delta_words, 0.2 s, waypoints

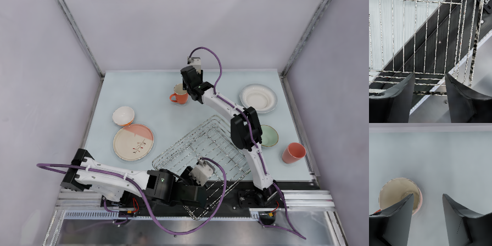R 21 794 725, -1 47 89, 100 2 0, 44. L 13 775 180, 46 79 41, 69 -2 -73, 46. Camera 955, -2 86 52, 100 2 0

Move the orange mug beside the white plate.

R left 12 up 13 away 15 tipaway 4 cw 1 tipleft 1 open 1 L right 23 up 8 near 29 tipaway 1 cw 1 close 1
